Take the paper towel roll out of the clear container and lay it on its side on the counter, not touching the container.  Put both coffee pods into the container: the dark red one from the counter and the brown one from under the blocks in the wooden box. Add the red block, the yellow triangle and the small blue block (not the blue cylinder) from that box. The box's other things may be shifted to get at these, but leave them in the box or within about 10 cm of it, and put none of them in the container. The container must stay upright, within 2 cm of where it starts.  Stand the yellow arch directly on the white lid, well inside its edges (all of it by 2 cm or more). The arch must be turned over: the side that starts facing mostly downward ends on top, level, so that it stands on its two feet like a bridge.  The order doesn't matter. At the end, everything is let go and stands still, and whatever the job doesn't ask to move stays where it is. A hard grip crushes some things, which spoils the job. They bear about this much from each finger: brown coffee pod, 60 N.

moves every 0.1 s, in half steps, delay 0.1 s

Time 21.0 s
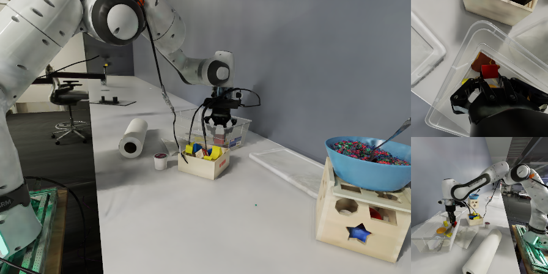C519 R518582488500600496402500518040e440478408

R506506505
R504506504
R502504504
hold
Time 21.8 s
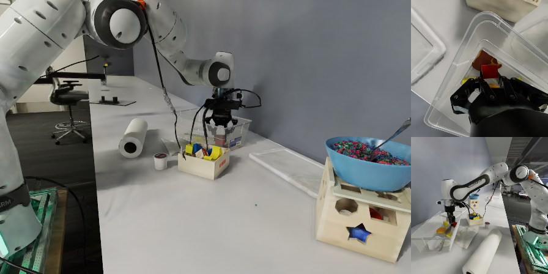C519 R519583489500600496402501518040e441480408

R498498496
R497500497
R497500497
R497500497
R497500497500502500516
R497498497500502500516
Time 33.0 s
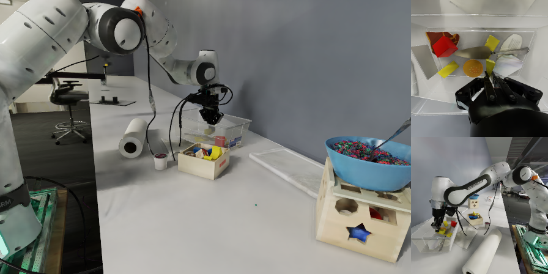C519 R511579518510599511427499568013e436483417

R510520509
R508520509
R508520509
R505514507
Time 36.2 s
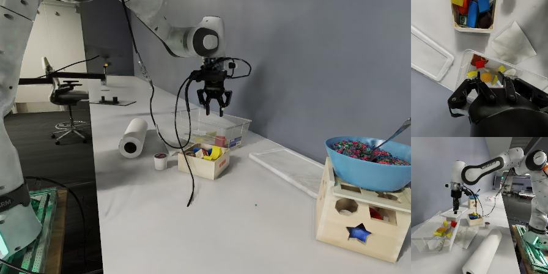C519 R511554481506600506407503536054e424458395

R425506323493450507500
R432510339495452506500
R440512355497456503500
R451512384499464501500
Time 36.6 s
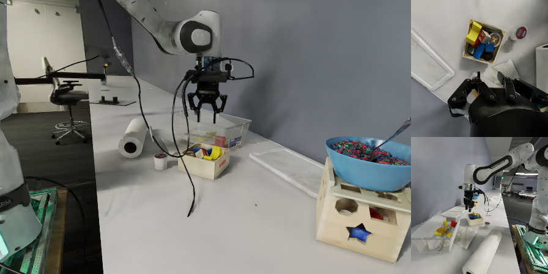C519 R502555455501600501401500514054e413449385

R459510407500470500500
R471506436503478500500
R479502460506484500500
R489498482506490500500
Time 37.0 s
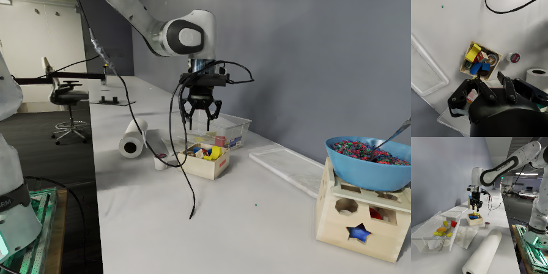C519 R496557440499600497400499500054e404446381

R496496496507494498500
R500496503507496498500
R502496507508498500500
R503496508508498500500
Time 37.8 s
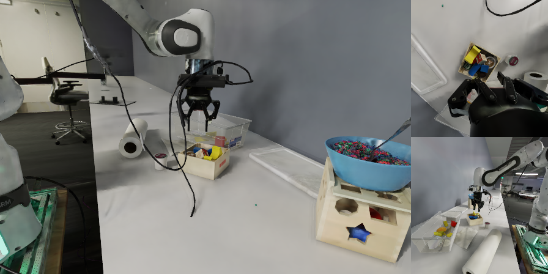C519 R496557439500600500400500497054e402445380

hold
hold
hold
R499502501500492500493
R499504501500484500493
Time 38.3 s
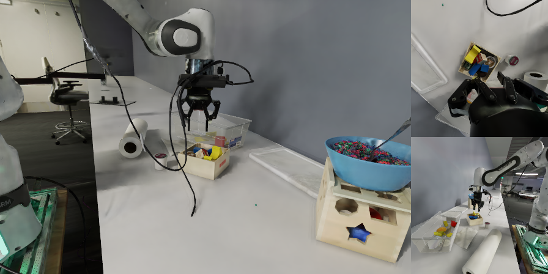C519 R496557439500600501400500497053e402445380

R499508501501472501495
R499510504503462503500
R499514504503456503500
R502516504503452503500
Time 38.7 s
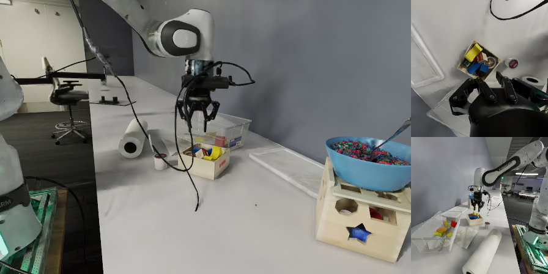C519 R495557439499600501402499480046e402445380

R502518504503450503500
R503520505502450504500
R505520507503450505500
R506522508503450505500
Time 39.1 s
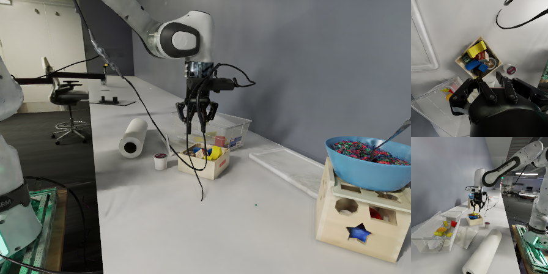C519 R495559439498600502409499458046e402445380

R507522507503450505500
R509522508503450505500
R510522509504450504500
R509522511504450504500
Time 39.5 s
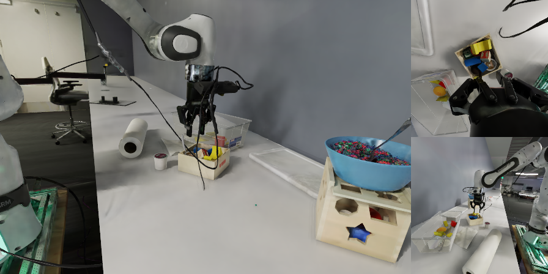C519 R494561439496600503425498434046e404445380

R511522512504450504500
R511522512503450505500
R511522512503450505500
R512520513505450507500
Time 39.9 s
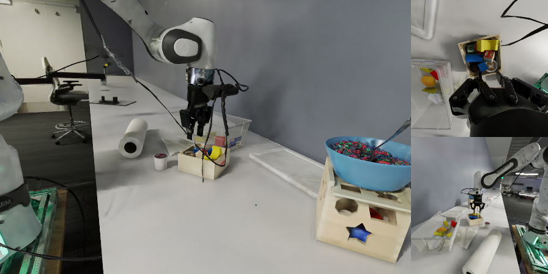C519 R494563439494600503444499417046e405446381

R512526513505454507500
R511532515503458505500
R509540514503472505500
R511544515502484504500
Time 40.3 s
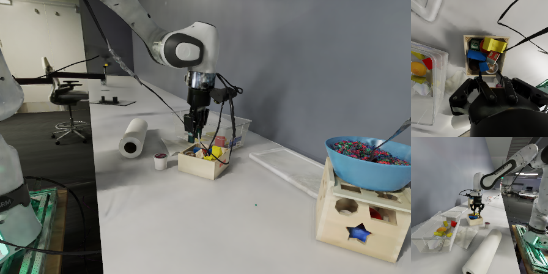C519 R494566439492600503463500407046e408447381

R508544515500492503500
R508540512
R506536511
R505528510
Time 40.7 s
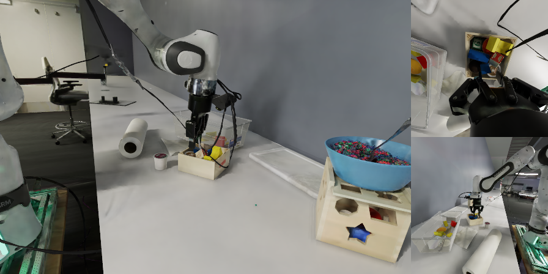C519 R494571440491600504465500406046e410448382

R505528510
R503528508
R503530508
R503524508
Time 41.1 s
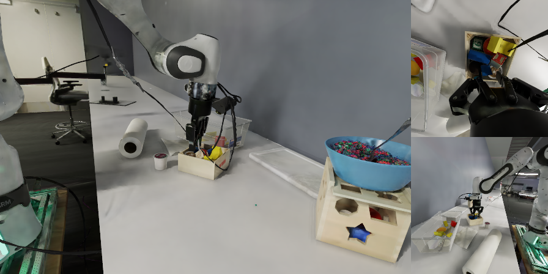C519 R494573440491599504465500406046e412448382

R503520508
R503514508
R505512507
R505512507
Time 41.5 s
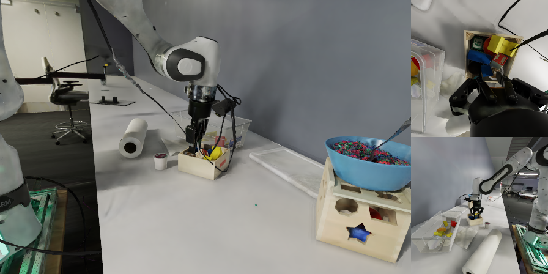C519 R494574440491599504466500406046e413449382

R505512507
R505510507
R505508507
R506502505
R506500505
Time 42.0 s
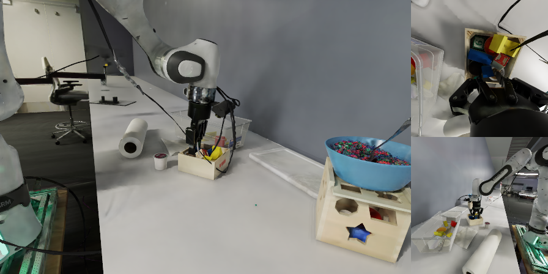C519 R494576441491600503467500406046e414449383

R504498504
hold
hold
hold
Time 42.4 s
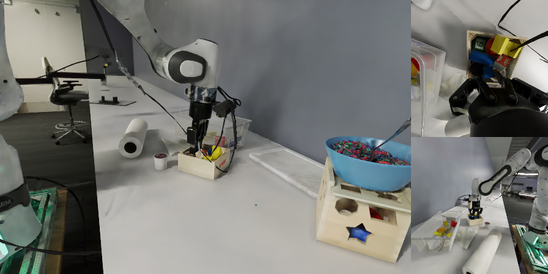C519 R495576441491600503466500406046e414449383

R497500497
R497500497
R497500497
R497500497
R497500497
R497500497
R497498497501500501460
R499498499501500501460
R499498499501500501460
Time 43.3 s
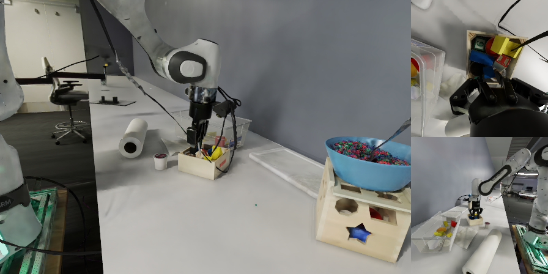C519 R495576441491600503466499406034e414449383

R497500497501500501466
R499500499500500500470
R499500499500500500470
R499500499500500500470
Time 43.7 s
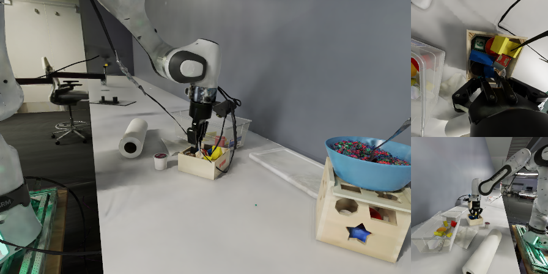C519 R494576441490600503466499406030e414449383

R499486499
R500472497
R502444504500502500490
R505416512501506499490
R511402545500528500490
R514400574497550500490
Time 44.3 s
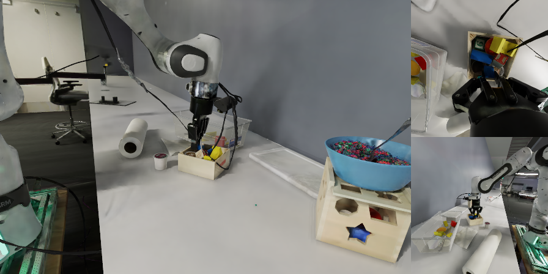C519 R495569442490599502463498407030e413449383

R514408604496566499490
R517420622494574500490
R518436629493578502490
R524450632493580502490
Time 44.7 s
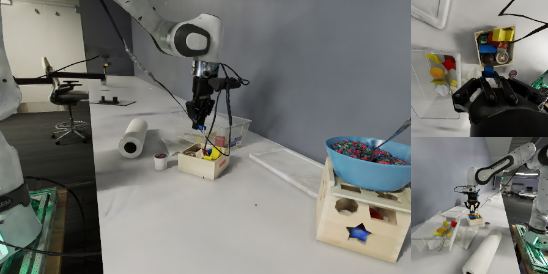C519 R496555457491600504434497425030e413449385

R526468633493580502490
R524482635492580503490
R520496636490580502490
R518504639490580502490
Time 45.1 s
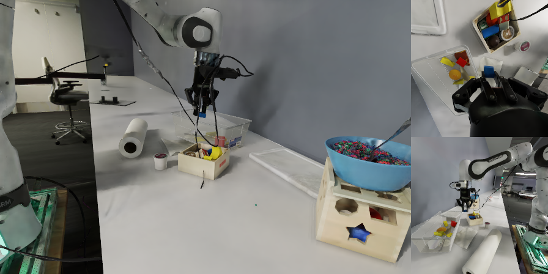C519 R496550476491599504410493458030e419454392

R513516638490580502490
R510524635492582500490
R507534624490582499490
R504542616490580499490
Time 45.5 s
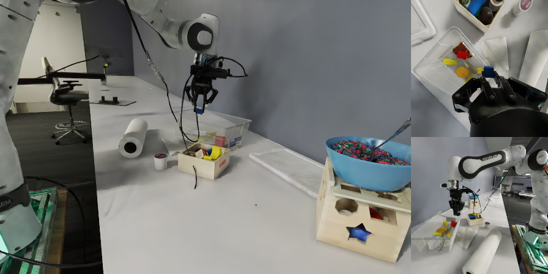C519 R494553495490599505400490497030e425461402

R493562601490580499490
R485582591489580498490
R480598571489578498490
R478608558491576495490
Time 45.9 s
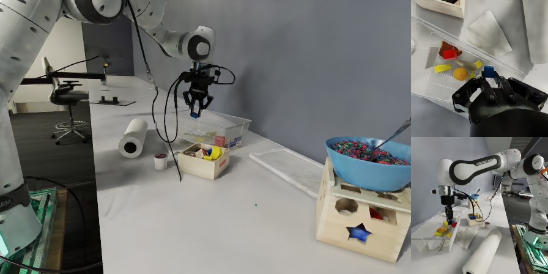C519 R489564508489599503408489537030e428469411

R488600540494556495490
R496590526497536495490
R505566512498518493490
R510546507501510493490
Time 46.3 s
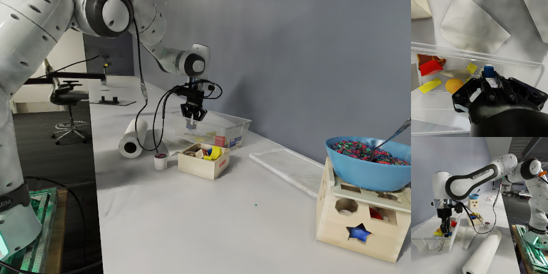C519 R486579513489599502418490557030e429475416

R511524502501506493490
R509510502501502493490
R507502504501502493490
R506500503501502493490
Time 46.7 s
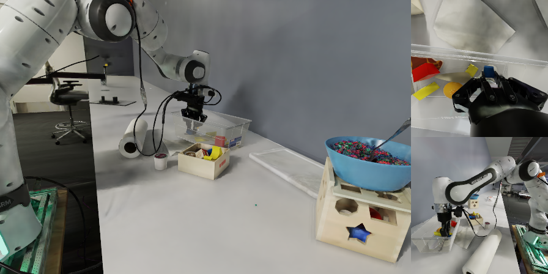C519 R487582513489599502419490558030e430477417

R506500503501502493490
R506500503501502493490
R504500501498500493490
hold
hold
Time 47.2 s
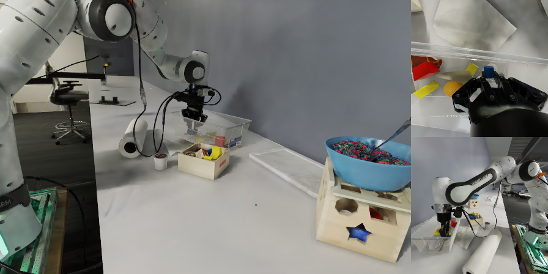C519 R488582513492600503419492559030e430477418

R500496497
R501496496
R500496494
R500496494
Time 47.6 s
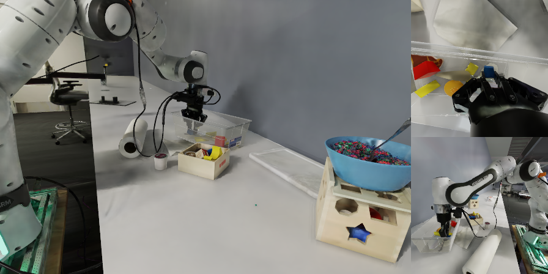C519 R488582514493600502419493559030e429476418

R498498496
hold
hold
hold
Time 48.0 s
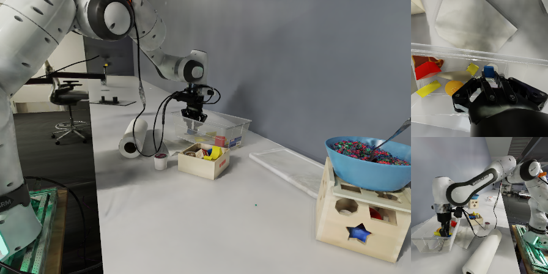C519 R488581513493600502419493559030e429476418

hold
hold
R501500501501500501516
R501500501501500501516
R501498501501500501516
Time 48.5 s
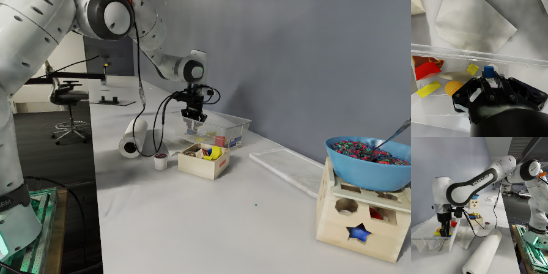C519 R488582513493600502419493559033e429476418

R499498501501500501509
R497488503
R497476503
R496442496
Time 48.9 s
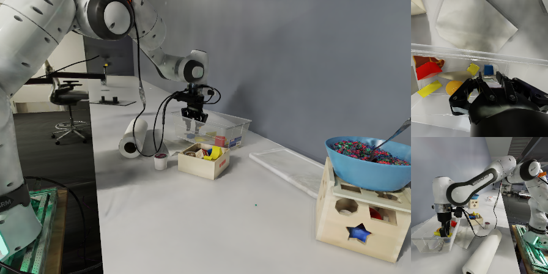C519 R488581513493600502419493559046e429475417

R495410488499502501500
R492374466499506501500
R490348448497510503500
R481352416497514503500
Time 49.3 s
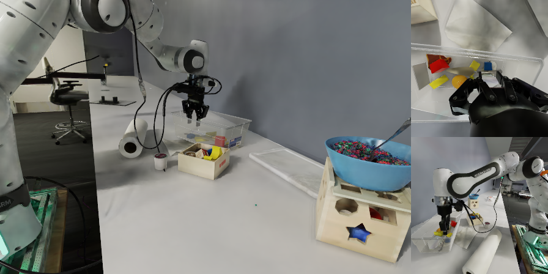C519 R490566511496600503420495560046e425469413

R468368388497518503500
R454416357496520502500
R441456335496520502500
R434498322496520502500
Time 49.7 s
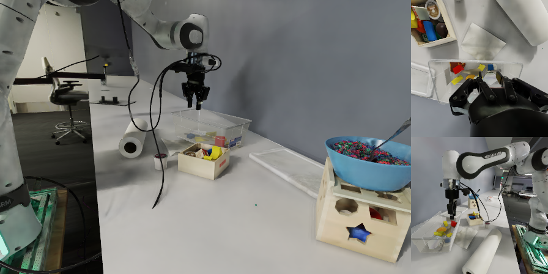C519 R488549494497600501425497566046e417457401

R433522320500520500500
R434538322501520499500
R432542324501518499500
R431544331503516497500
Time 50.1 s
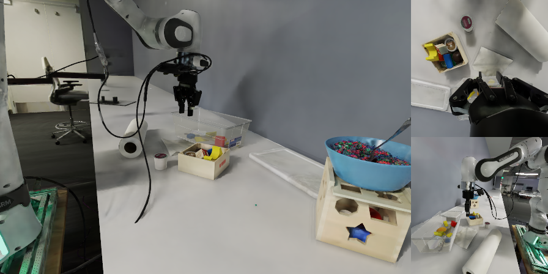C519 R481554468497600499432499573046e405448388

R431544337503516497500
R434544355504512496500
R439542370505510497500
R449534398505508497500
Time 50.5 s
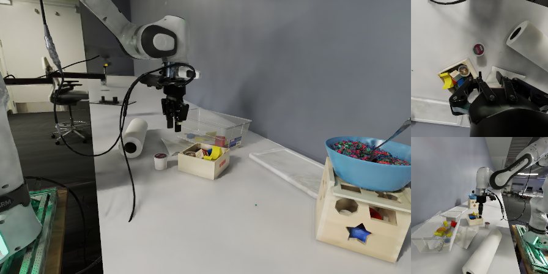C519 R474561447498600498437501578046e394444378

R457528419505508497500
R472516448505504497500
R481508467504502498500
R494498486
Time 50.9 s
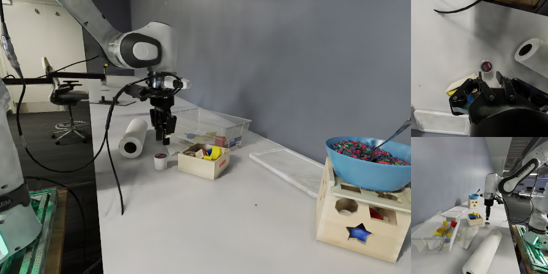C519 R467567434500600498440502580046e386442372

R501492499
R506490505
R509490508
R510490509
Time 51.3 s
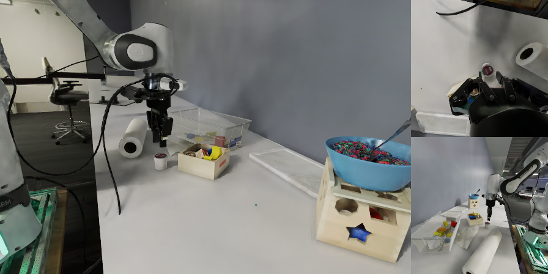C519 R465567432500600498440502580046e383442370

R509492508
R507494507
R505494507
R503496505
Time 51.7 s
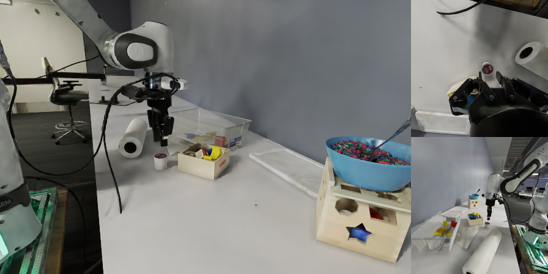C519 R466567433500600500440500580046e383442370

R502498504
hold
hold
hold
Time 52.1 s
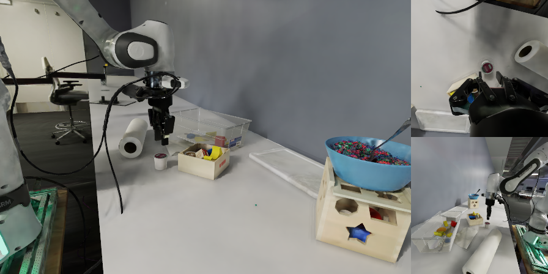C519 R467566433501600500440500580046e383442370

hold
hold
hold
hold
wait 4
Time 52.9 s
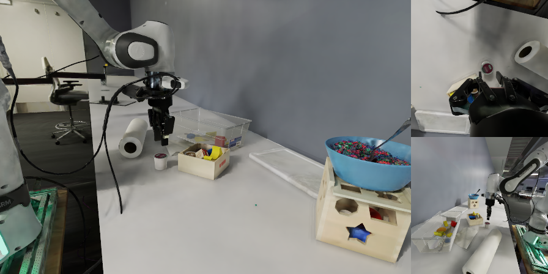C519 R466566433500600500440500580046e384442370

hold
hold
hold
R497512500500500500522
R496522499500500500522
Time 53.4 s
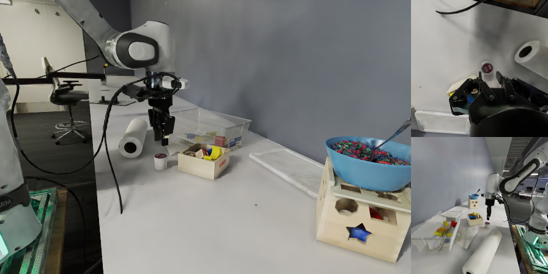C519 R467567433500600500440500580049e384442371

R493552499500500500520
R491578498501500499511
R493590499
R494594500
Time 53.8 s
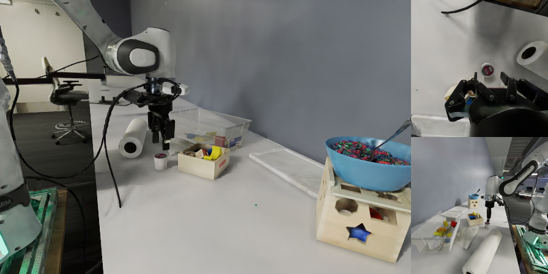C519 R466574433498600499440500580068e388443373

R497574500
R500552500
R501530501
R503514500
